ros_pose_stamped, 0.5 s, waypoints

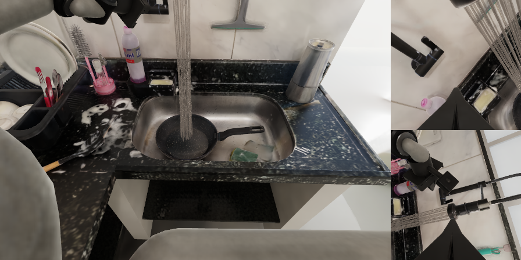R 439 65 683, 77 63 -14, 34 -21 92, 0. L 654 197 544, 87 -35 -34, -49 -63 -60, 0. Base. Camera 65 60 682, 70 0 -72, 1 -100 1
right_pose: {position: {x: 0.4388, y: 0.0648, z: 0.6833}, orientation: {x: 0.446, y: 0.608, z: 0.636, w: 0.163}}
right_gripper: {position: 0.0000}
left_pose: {position: {x: 0.6539, y: 0.1969, z: 0.5440}, orientation: {x: -0.702, y: 0.423, z: -0.566, w: 0.089}}
left_gripper: {position: 0.0000}
base: {forward: 0.0000, left: 0.0000, turn_left: 0.000}

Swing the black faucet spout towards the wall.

right_pose: {position: {x: 0.4387, y: 0.0649, z: 0.6832}, orientation: {x: 0.446, y: 0.609, z: 0.635, w: 0.163}}
left_pose: {position: {x: 0.6540, y: 0.1970, z: 0.5443}, orientation: {x: -0.702, y: 0.423, z: -0.566, w: 0.089}}
base: {forward: 0.0247, left: -0.0003, turn_left: 0.003}
